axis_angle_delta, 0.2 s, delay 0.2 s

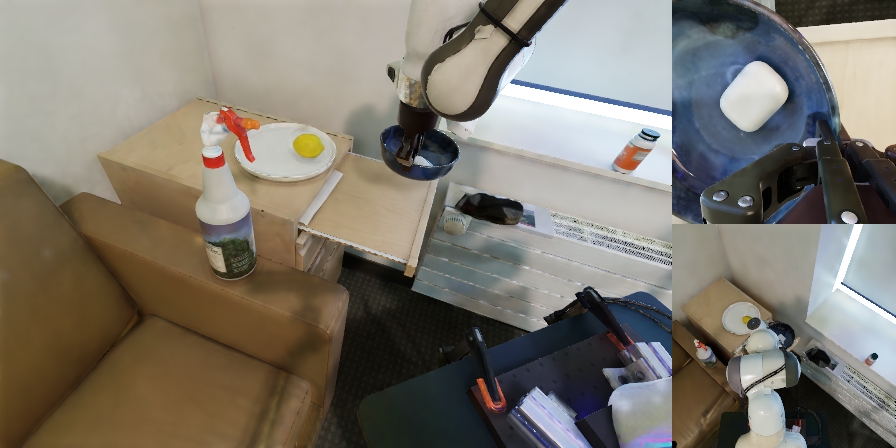R 558 46 92, 13 -15 -98, -67 71 -19, 6. Camera 62 417 484, 66 -28 -70, -33 -94 7

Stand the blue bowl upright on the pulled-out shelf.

position: -1.5 5.7 -1.8; rotation: 0.05 -0.02 1.00 9.0; gripper: 0.0
